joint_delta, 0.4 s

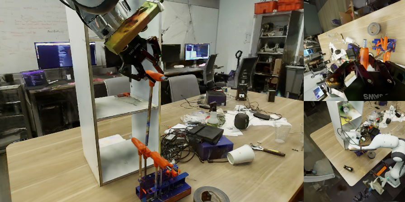R joints 3 11 28 -96 -38 80 41, 524 96 506, -8 -68 -73, 12 72 -68, 27. Camera 80 428 596, 78 -56 -29, -58 -81 -1

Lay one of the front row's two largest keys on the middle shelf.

R392470433529707704657473
